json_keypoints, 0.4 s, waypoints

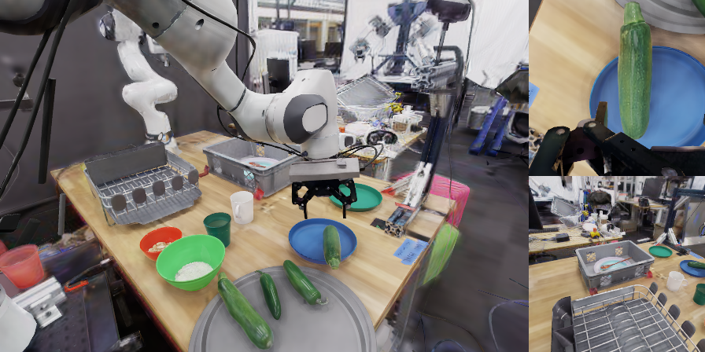R 667 -145 116, 6 -11 -99, -66 74 -12, 88. Camera 235 -523 502, 51 75 -43, 81 -58 -5
{"arm": {"points": [659.4, -132.4, 235.6, 702.4, -185.0, 122.8, 630.6, -105.1, 110.0]}}

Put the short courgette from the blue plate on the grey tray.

{"arm": {"points": [671.0, -135.0, 234.1, 717.9, -184.1, 121.4, 643.8, -106.5, 108.5]}}
